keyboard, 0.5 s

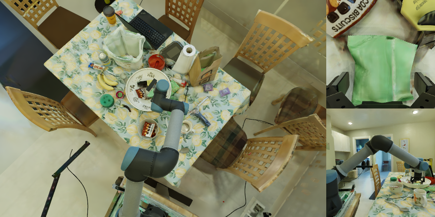R -45 1351 431, -16 98 10, 56 1 83, 85. Camera 1387, 0 97 24, 100 0 0

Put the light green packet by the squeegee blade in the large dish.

> r80
